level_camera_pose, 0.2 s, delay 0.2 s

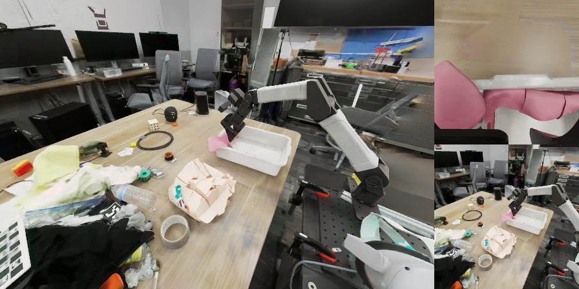R 97 442 698, -43 88 23, 49 1 87, 68. Camera 541, 1 58 82, 100 -2 0
R524610425457588523549501587068

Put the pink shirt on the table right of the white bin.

R520621426455586525549500587068
